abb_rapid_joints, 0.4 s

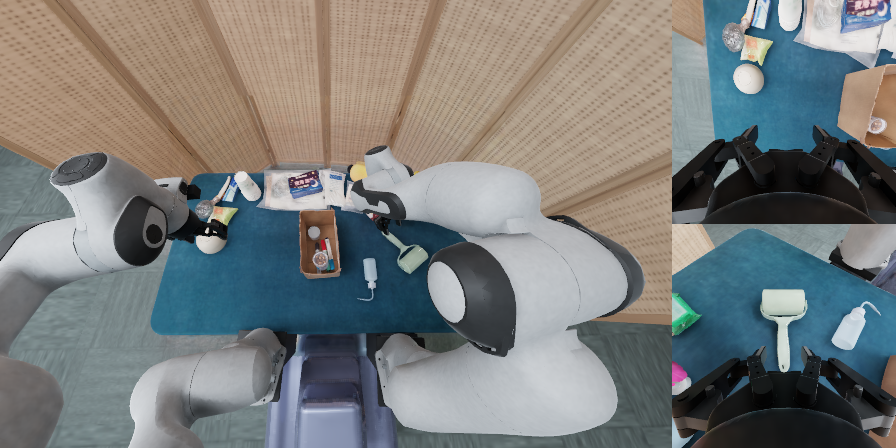R joints 3 22 8 -120 -19 111 118, 455 -222 99, -41 -35 -84, -65 76 0, 56. L joints 11 -37 9 -155 6 118 -39, 322 367 290, 0 0 -100, 15 -99 0, 85. Camera 154 -3 865, 37 1 -93, 4 -100 1
T_ROB_R: MoveAbsJ [2.9,22.3,7.9,-120.0,-19.4,111.4,117.8], vmax, fine, tool0;
T_ROB_R: g_MoveTo 55.6;
T_ROB_L: MoveAbsJ [10.9,-37.4,8.5,-154.6,5.9,117.6,-38.8], vmax, fine, tool0;
T_ROB_L: g_MoveTo 85.0;

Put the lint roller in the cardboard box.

T_ROB_R: MoveAbsJ [2.9,27.3,6.1,-123.3,-21.8,120.2,119.7], vmax, fine, tool0;
T_ROB_L: g_MoveTo 84.7;
